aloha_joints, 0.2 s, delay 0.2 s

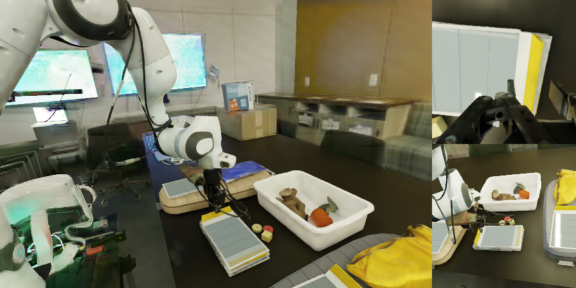R joints 15 37 6 -121 -11 158 21, 529 201 88, 0 -1 -100, -12 99 -1, 45. Camera 299 -452 546, 34 89 -29, 92 -38 -7
[0.253, 0.641, 0.096, -2.107, -0.184, 2.750, 0.372, 0.52]

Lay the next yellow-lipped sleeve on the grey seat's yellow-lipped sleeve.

[0.258, 0.723, 0.094, -2.047, -0.172, 2.774, 0.393, 0.52]
